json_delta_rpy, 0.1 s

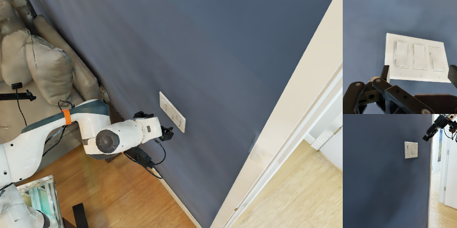R 619 94 462, 60 37 -71, -53 85 0, 88. Camera 449 -453 1515, 18 47 -87, 94 -35 0

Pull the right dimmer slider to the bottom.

{"done": true}
